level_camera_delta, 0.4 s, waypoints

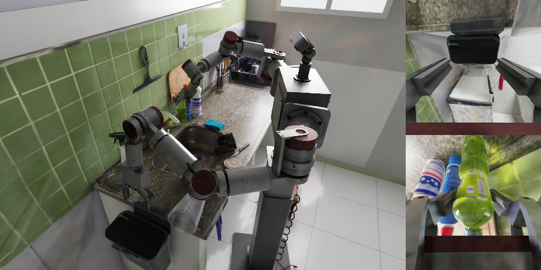R -139 735 1438, -33 71 62, -88 1 -48, 58. L -242 738 628, -12 99 6, 88 14 -46, 81. Camera 1040, 0 56 83, 100 0 0

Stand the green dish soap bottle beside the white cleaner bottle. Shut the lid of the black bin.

R558493479500499500459 L500499500500500500502
